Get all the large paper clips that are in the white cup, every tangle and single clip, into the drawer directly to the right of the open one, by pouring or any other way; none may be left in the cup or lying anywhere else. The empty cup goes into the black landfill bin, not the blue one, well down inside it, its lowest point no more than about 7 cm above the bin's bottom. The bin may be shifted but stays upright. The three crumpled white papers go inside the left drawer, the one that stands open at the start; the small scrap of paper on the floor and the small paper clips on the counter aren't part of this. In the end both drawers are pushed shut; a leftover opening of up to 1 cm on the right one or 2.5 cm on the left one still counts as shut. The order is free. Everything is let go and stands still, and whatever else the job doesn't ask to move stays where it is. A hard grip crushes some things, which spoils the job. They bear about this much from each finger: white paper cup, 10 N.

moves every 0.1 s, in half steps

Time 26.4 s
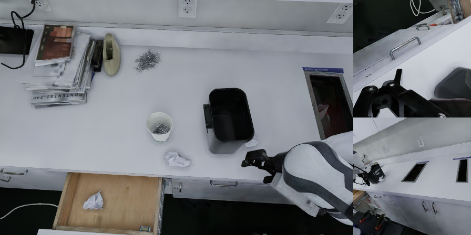C563 R559677286457590507421459546087e591549186

R556462544487522515500
R558464564481528515500
R556470579475532512500
R539478575476526509500
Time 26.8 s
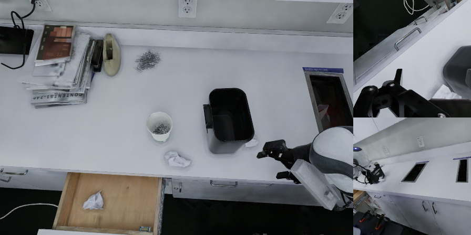C563 R568674290453588507430458557087e592549188

R530490589473528506500
R525500599469530507500
R516500589473526506500
R512506597471526504500
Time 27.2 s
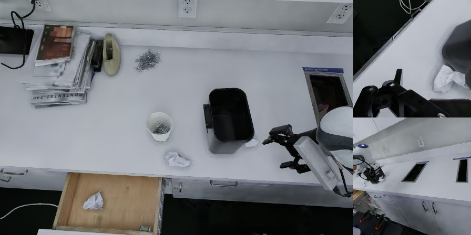C563 R574673300452587505441463572087e596549199

R510510597470526503500
R507510597470524503500
R503510592472522501500
R502510582476518500500
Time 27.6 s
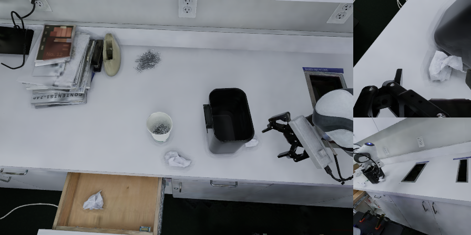C563 R575675310452588501450472582087e599552210

R499508571479514500500
R499504561482512501500
R499502552484510501500
R501500548486510499500
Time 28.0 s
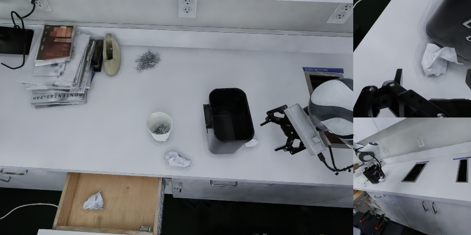C563 R575677316451587498455476586087e601554216

R501500545487508498500
R501500543487508498500
R499500541487508498500
R498498537489506499500
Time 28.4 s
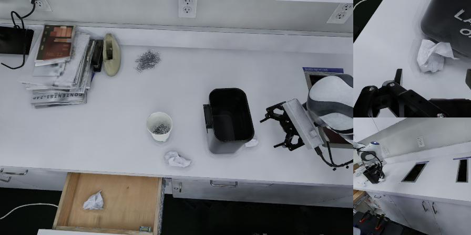C563 R575678319451587498458479588087e602555219

R499498531490504498500
R499498525492502500500
R499496523493502498500
R499496523493500498500
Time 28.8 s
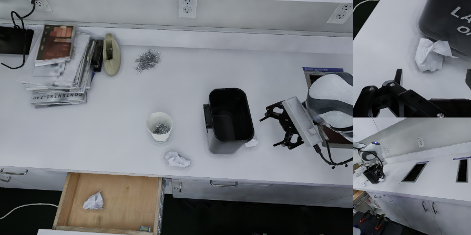C563 R575678320451587497459480589087e602556221

R498494521493500498500
R498496521
R498496518
R499498511
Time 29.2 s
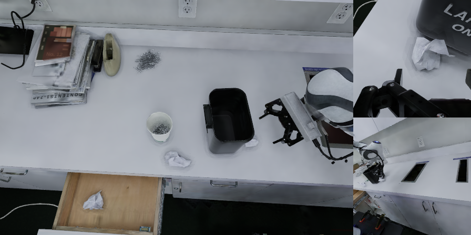C563 R575678322452587495459483589087e603557223

R500498506
hold
hold
R500498497
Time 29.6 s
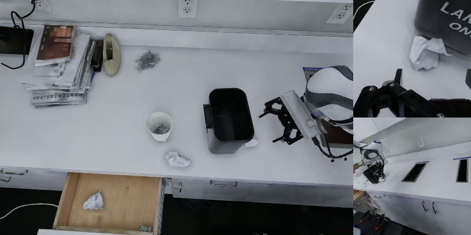C563 R575678323452587494459483590087e603558224

R500498497
R500498497
R502498496
R502498496
R502498496
R502498496
R484524501500506500500
R469548504500512500500
R459564505501512499500
R454576509503510500500
R457574509504508502500
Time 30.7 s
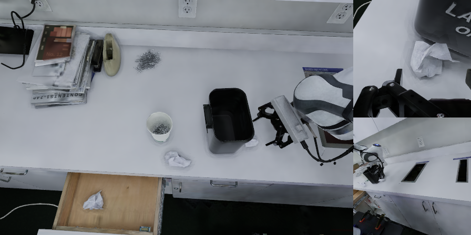C563 R570684322453588494461485591087e602559227

R461568511504508502500
R470556511504508502500
R475546512504506502500
R482532513506506503500
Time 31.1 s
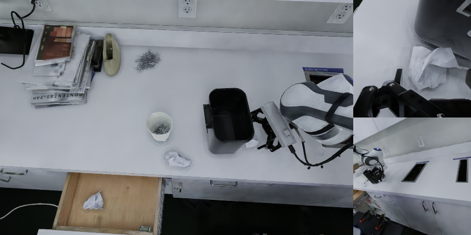C563 R566692321453588494461485591087e601561231

R488520514506506503500
R491512514506506503460
R492508512506504503460
R492508512506504503460
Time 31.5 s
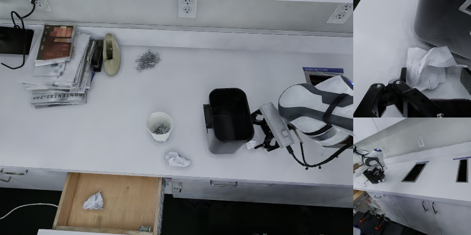C563 R566693321453588494462486591076e601562231

R492508512506504503460
R494508511504502502460
R497508506504500502460
R500506503503500500460
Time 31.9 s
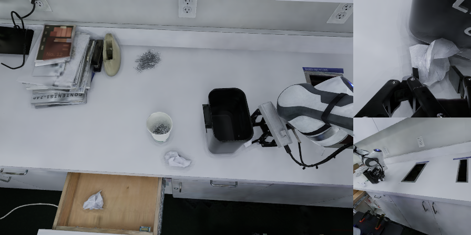C563 R565693323452588497464483592047e601562232

R500506500501500501460
R500506497500500500460
R500506497500500500460
R500506497
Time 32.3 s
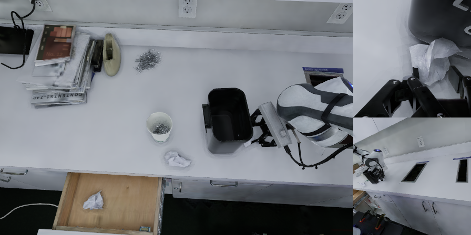C563 R565693323452587498464483592046e601562232

R500506497
R500504497
R500504497
R517474498
R534442499
R551412500
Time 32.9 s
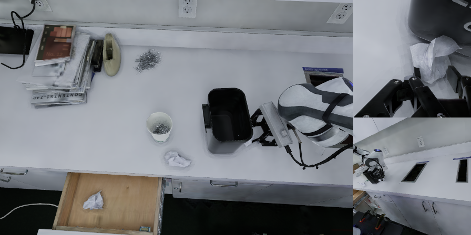C563 R567692324452587499465482592039e602561231

R562384497497498500460
R548396494497496500465
R533418492497496500474
R517448490496496498475
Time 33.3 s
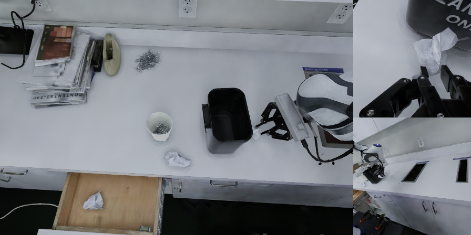C563 R572683325451587500466481592025e603559226

R510466488494496497475
R509474486494496497490
R509474489494496497490
R508474490
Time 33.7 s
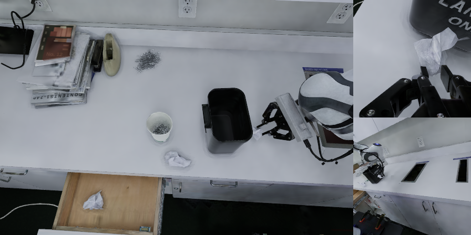C563 R573681324451587498463482591025e603558225

R506476495
R501484499
R497494500
R496502501
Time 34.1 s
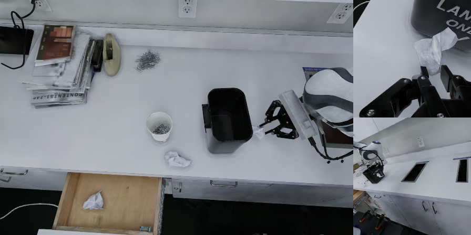C563 R574678323452588497463483591025e602557223

R496506501
R499506501
R501506501
R501506501
R501506501
R499506501
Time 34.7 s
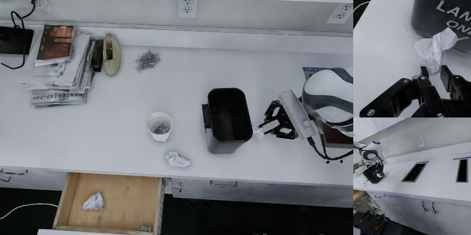C563 R574678323452588497463483592024e602557223

R499504501
hold
hold
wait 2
R510454491503498497490
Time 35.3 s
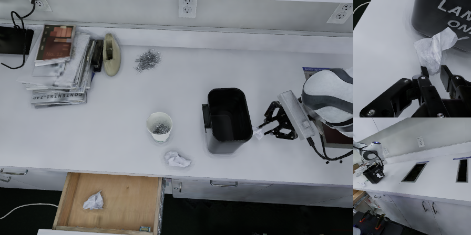C563 R574678323452588497463484592024e602557223

R521410476504494496490
R523366460506490495490
R527338446506490492490
R502332436509486489490
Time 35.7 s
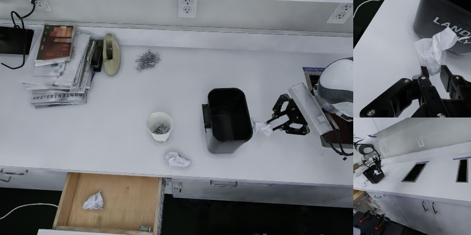C563 R576663321454589497458482589024e600553214

R478340431509484486490
R474392442506490489490
R481442455503494492490
R493486469
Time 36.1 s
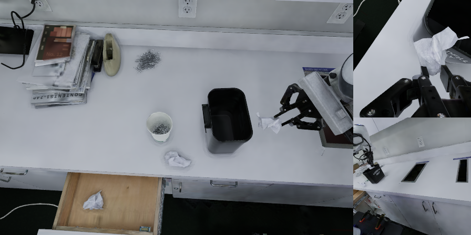C563 R572644315459591499452480585024e597550201

R503508476
R502512482
R503508486
R502502490
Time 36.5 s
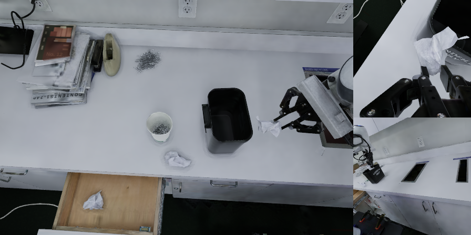C563 R572646314459591497452481586024e597549200

R502498493
R502496496
R502496496
R502496496
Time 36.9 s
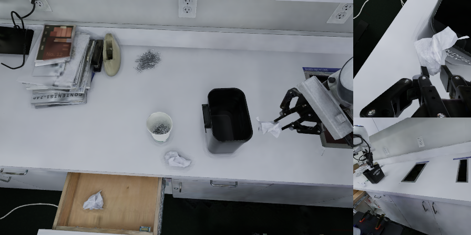C563 R573646313459591497452481586023e596549199

hold
hold
hold
hold
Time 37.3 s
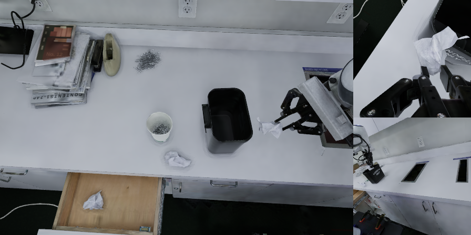C563 R573646313460591498452481586023e596549199

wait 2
R510528505
R521556508
R529578511
R534594520
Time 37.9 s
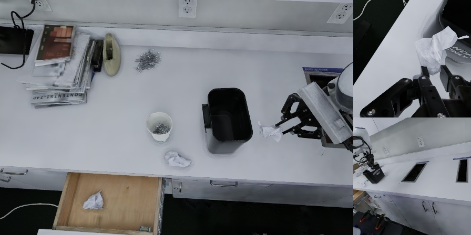C563 R575650311460591496453483586023e597549200

R536602524
R534598526
R536598527506498503490
R536598527506498503490
